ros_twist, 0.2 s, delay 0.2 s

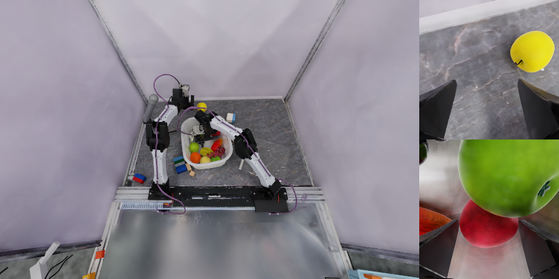R 409 8 49, 27 -1 -96, 95 19 26, 84. L 607 206 112, 77 -19 -60, -23 -97 1, 83. Camera -165 11 957, 49 3 -87, 1 -100 -3

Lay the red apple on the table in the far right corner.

right_twist: {linear: {x: 0.000, y: 0.001, z: -0.002}, angular: {x: 0.00, y: 0.00, z: 0.00}}
right_gripper: {position: 0.084}
left_twist: {linear: {x: 0.000, y: 0.000, z: 0.000}, angular: {x: 0.00, y: 0.00, z: 0.00}}
left_gripper: {position: 0.084}
